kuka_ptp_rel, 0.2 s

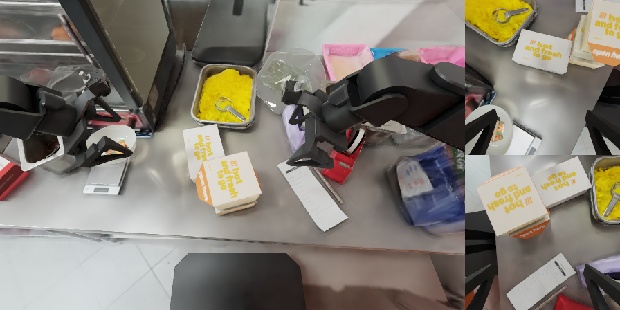R joints -51 47 66 -115 -67 19 67, 452 -98 246, 8 49 -87, 99 -17 -1, 99. L joints 47 -72 -66 108 67 -27 -41, 472 263 236, 27 -51 -82, -89 -46 0, 99. Torso joints 20. Base. Camera 220 27 595, 49 0 -87, 0 -100 0

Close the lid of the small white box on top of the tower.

END
